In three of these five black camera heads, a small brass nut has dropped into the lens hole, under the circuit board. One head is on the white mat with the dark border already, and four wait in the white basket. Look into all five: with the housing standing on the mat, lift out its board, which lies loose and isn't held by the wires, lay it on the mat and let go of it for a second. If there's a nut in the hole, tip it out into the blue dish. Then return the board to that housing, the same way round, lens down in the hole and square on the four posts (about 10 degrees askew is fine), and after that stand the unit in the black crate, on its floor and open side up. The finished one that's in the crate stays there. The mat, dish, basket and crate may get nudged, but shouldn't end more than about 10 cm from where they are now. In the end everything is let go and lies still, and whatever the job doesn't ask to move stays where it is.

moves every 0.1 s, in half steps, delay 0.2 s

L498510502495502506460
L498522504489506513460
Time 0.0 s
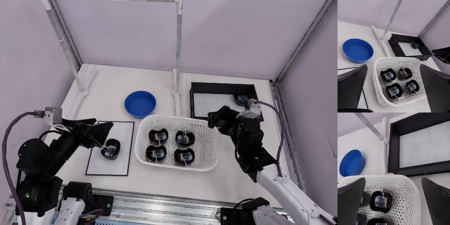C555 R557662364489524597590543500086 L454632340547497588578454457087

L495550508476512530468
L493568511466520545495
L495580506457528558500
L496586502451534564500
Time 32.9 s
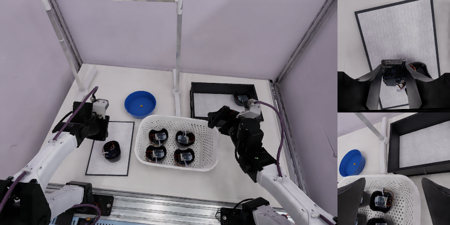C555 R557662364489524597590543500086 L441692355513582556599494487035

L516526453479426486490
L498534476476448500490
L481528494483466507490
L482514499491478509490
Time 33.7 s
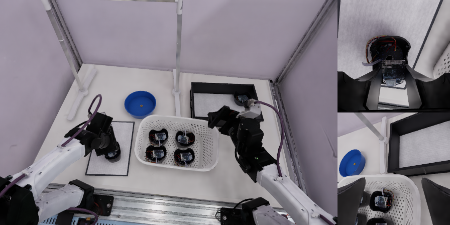C555 R557662364489524597590543500086 L448698344502590544595485526035

L489486509504494506490
L493486509504496504490
L499486510
L501490508
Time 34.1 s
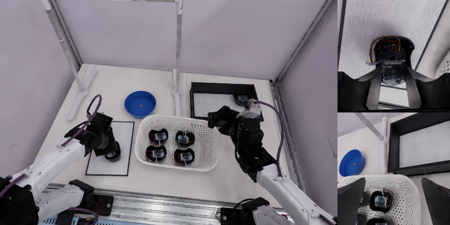C555 R557662364489524597590543500086 L446698344498590544595488529035

L502496504
hold
hold
hold
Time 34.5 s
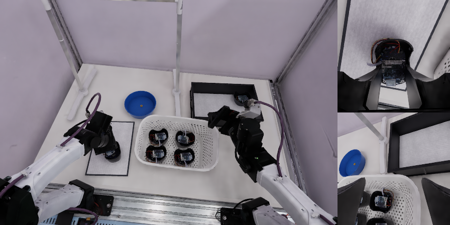C555 R557662364489524597590543500086 L446697345497589546595488530035

L504508500496504502490
L506516500490506505490
L506528501483508507490
L506536501477508510490
L506536500479506510490
L506530498483506507490
L508524495486506505490
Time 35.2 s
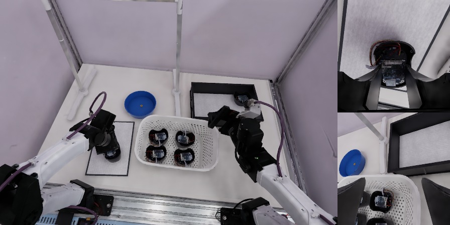C555 R557662364489524597590543500086 L446701345494593537595495530035

L508518497490506503490
L506514498492504503490
L504510498496504500490
L504506498
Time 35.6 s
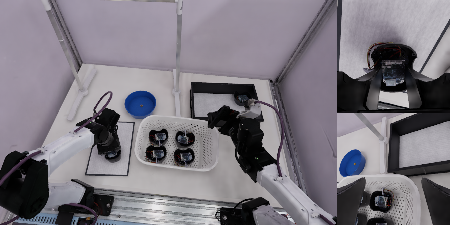C555 R557662364489524597590543500086 L447704345492594532596498529035

L504504498
L504504500
L504506498
L504504498
L504504500
L504504498
L504504500
L504502500
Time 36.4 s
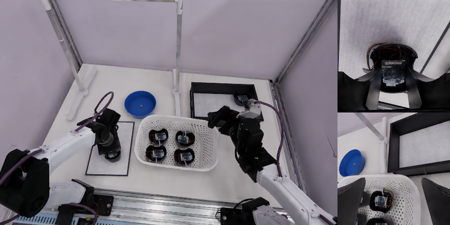C555 R557662364489524597590543500086 L447704345492595531596499528035

hold
hold
hold
hold
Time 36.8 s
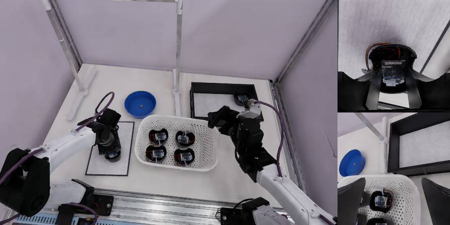C555 R557662364489524597590543500086 L447704345493595531596498527035

hold
L500504498498500502490
L498508496496500502490
L498510494494500502490
L496512494494498502490
L496510494494498502490
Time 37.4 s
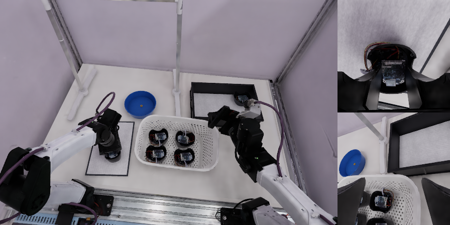C555 R557662364489524597590543500086 L447705344492595530596499527035

L496510494494498502490
L496508496
L496504498
hold
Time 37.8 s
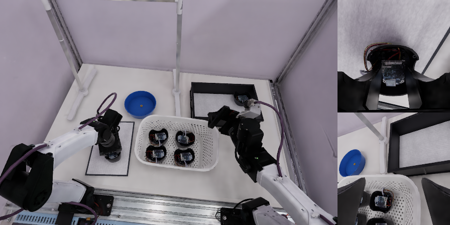C555 R557662364489524597590543500086 L447707344491596527596501527035

hold
hold
L498500500500498500514
L498500498500498500507
L498500500500498500506
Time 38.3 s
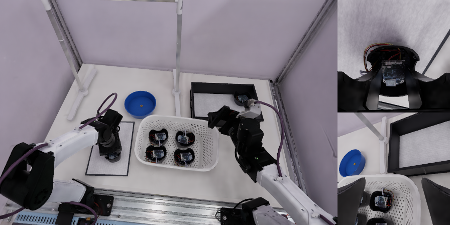C555 R557662364489524597590543500086 L447707344491596527596501527035

hold
hold
hold
hold
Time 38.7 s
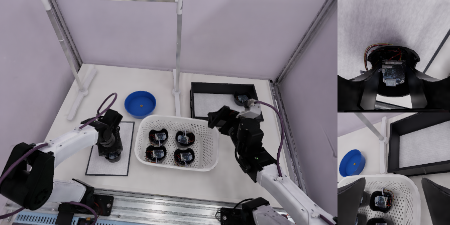C555 R557662364489524597590543500086 L447707344491596527596501527042

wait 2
R486502497498498498500 L500490502504500500500
R470504496496496496500 L500480506508500497500
R433510490491492493500 L503464512517500493500
R400514484487488489500 L505450518525500490500
R370512483483486485500 L506424520537500485500
R360510481480488482500 L504410520543500482500
R356512482480492480500 L457412510533496489500
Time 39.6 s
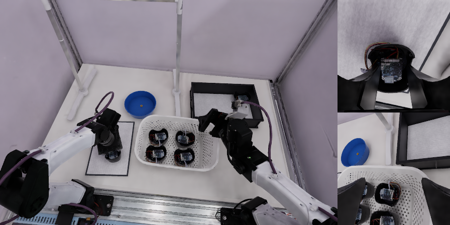C555 R542665361480530593592538507086 L448701346496593537596494527042

R360518478478494478500 L411422497520494496500
R362522477478494478500 L366448483499492508500
R363524475478496476500 L351462474487496513500
R363526475478494476500 L353470468479504516500
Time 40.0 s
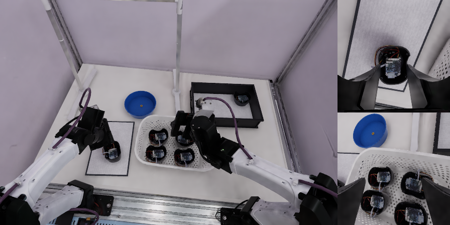C555 R515668357473542586594529516086 L437688349496585552593484534042

R361526471478494474500 L355474466477508514500
R363528471478494472500 L371476471477514512500
R363530469477494470500 L384478476479516510500
R367534465477494468500 L418482483485518507500
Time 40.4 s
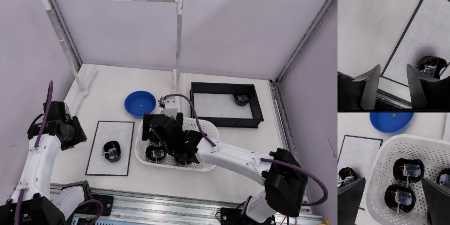C555 R488670354470553579595522521086 L410684345485590541589494546042

R370536463477492466500 L445484489491518507500
R378552462479494466500 L477488494496516504500
R388568461481494465500 L494490499498514502500
R423600462485498469500 L500492502500510500500
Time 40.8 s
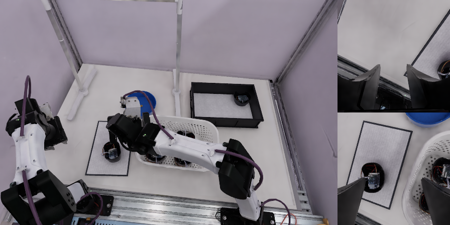C555 R460673351470563572595515527086 L399682342483592535590500543042

R451624464488502473500 L500492502502508500500
R494614470490504477500 L500492504
R507578485497506486500 L500492504
R512530495501506494500 L500492504
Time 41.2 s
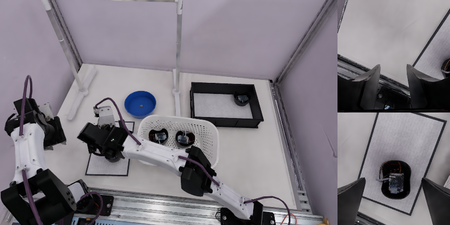C555 R446688347473570567595508530086 L399682342483592535591501541042

R508502499504506500500 L500494502
R502486502504506502500
R502482502504504504500
R502482502504504502500
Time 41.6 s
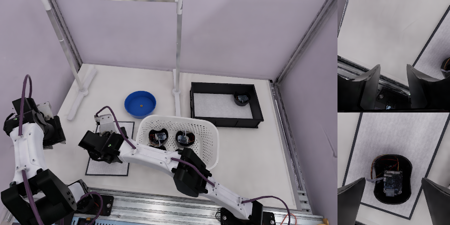C555 R447697345478573565596504529086 L399681342484592536592500539042

R502482502504504502500
R504484502504504502500
R504484500
R502484500
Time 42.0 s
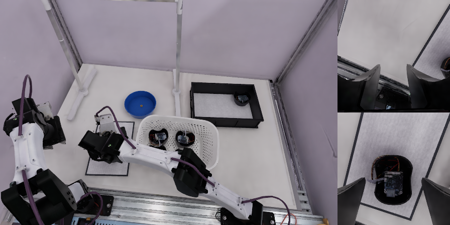C555 R447696346478572565596504528086 L399681342485592536592500539042

R502486498
R502488496
R502488496
R502488498
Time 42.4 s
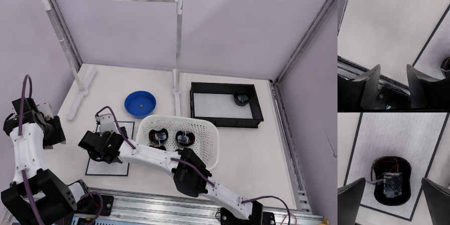C555 R447696346479572567596504527086 L399681342485592536592500539042

R500488500
R500492500
hold
hold
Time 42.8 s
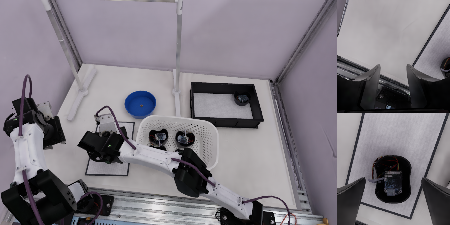C555 R447695346478571567596504527086 L399681342484592537592500539042

hold
R498508498502500498500
R494514499504500498500
R492528499504502496500
R490542499503500494500
R492558501501500492500
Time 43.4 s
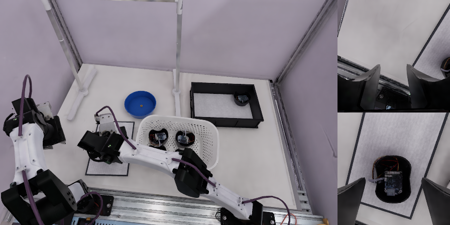C555 R447694345478571567596504527086 L399681342484592537592500539042

R494574502499500490500
R496582504499500488500
R494584504499500488500
R494570504499500492500
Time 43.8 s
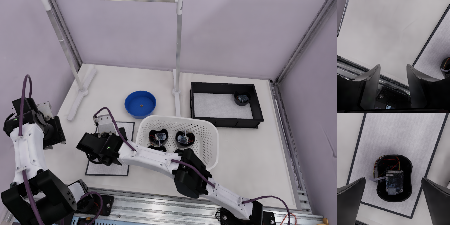C555 R447696345479570568596502527086 L399681342484592537592500539042

R492554503
R492544503
R492544503
R492544503
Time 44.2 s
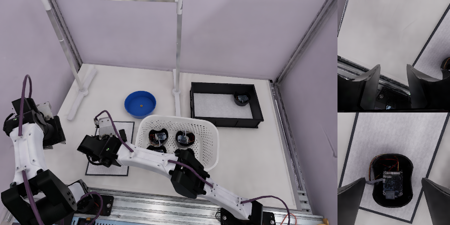C555 R447699345481571568596500527086 L399681342484592537592500539042

R494544502
R494542502
R496534500
R496516500
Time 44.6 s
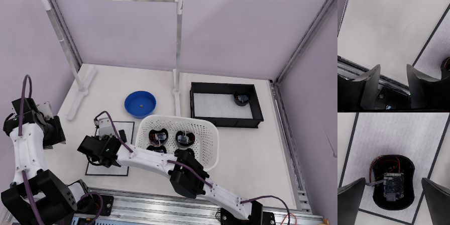C555 R447703345482571568596499527086 L399681342484592537592500539042

R494494500
R494482502
R496484502
R500492502
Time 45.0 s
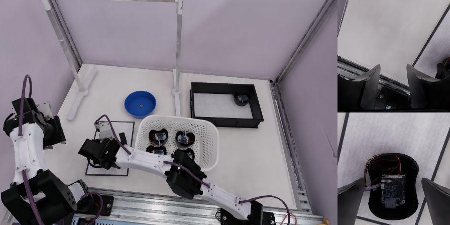C555 R446706345482571568596499527086 L399681342484592537592500539042

R502494500
R502494500
R502494500
R502494500
R502494500
R502494500
R502496500
R502494500
R502496500
R502496500
R502496500500500500469
R502496500500500498469
